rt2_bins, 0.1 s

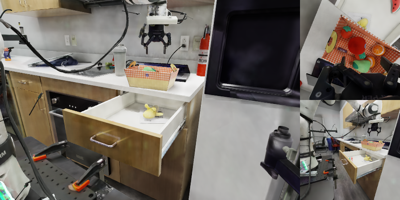R 720 13 180, 11 6 -99, -65 76 -2, 88. Camera -51 -435 244, 80 50 -34, 53 -85 2

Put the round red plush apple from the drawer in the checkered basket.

0 128 128 128 128 128 128 0
